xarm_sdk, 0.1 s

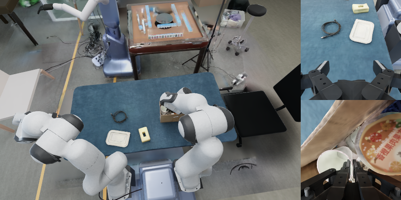R 443 -184 97, 8 29 -95, -67 -69 -27, 5. L 348 547 197, 1 -71 -71, -100 -2 0, 85. Camera -101 -3 1233, 50 -3 -86, -11 -99 -3
right.set_servo_cartesian([443.3, -184.1, 97.3, -164.0, 8.0, -41.5])
right.set_gripper_position(54)
left.set_servo_cartesian([348.1, 547.2, 196.6, 179.7, -45.1, -88.6])
left.set_gripper_position(848)

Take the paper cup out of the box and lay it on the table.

right.set_servo_cartesian([438.5, -188.1, 115.4, -164.5, 8.4, -41.6])
left.set_servo_cartesian([348.1, 547.2, 196.5, 179.9, -45.1, -88.7])
left.set_gripper_position(850)
